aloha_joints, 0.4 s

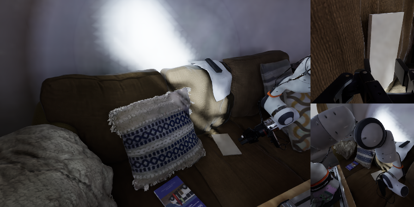R joints -20 73 -7 -94 76 123 -77, 496 -89 200, 19 72 -67, 17 65 74, 40. Camera -15 762 994, 76 -33 -56, -36 -93 7
[-0.345, 1.277, -0.116, -1.649, 1.323, 2.155, -1.342, 0.46]

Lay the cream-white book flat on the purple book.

[-0.360, 1.469, -0.096, -1.468, 1.327, 2.153, -1.353, 0.46]
